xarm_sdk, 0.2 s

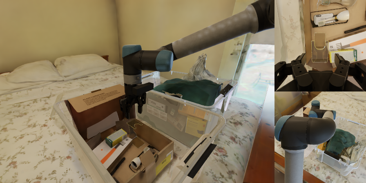R 591 427 101, -3 2 -100, 3 100 2, 63. Camera 190 766 453, 68 -61 -41, -67 -74 -2
arm.set_servo_cartesian([590.8, 427.4, 101.3, 179.0, -2.0, 178.5])
arm.set_gripper_position(628)

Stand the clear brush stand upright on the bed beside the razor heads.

arm.set_servo_cartesian([590.0, 426.7, 84.2, 179.1, -2.0, 178.5])
arm.set_gripper_position(626)
